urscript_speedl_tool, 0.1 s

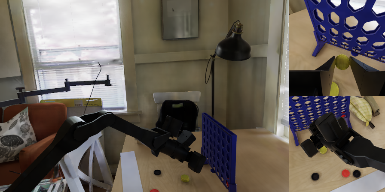R 183 405 692, 76 57 32, 42 -5 -91, 27. Camera 486, -1 19 98, 100 6 0

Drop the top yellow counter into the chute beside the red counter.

speedl(in_tool([0.106, 0.034, -0.041, -0.16, 0.62, -0.07]), a=5)
rq_move(188)
